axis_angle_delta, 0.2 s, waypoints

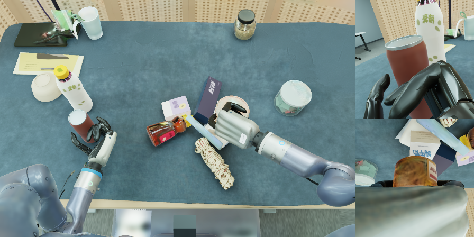R 384 -115 153, 63 -7 -78, 12 99 1, 72, tips -16 81 133, -24 142 143, -35 75 101, -46 77 80, -64 76 77. L 363 322 83, 64 76 -12, 73 -65 -21, 82, tips 5 75 140, 15 147 146, 28 73 101, 37 82 77, 52 86 66. Camera 16 -3 872, 44 5 -90, 6 -100 -2

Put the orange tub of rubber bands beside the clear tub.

right position: 1.8 -3.1 -0.4; rotation: -0.32 -0.69 -0.65 1.5; gripper: 2.7; thumb: 0.0 0.0 0.0
left position: 0.0 0.0 0.0; rotation: 0.50 0.86 -0.11 0.1; gripper: 8.8; thumb: 0.0 0.0 0.0; index: 0.0 0.0 0.0; middle: 0.0 0.0 0.0
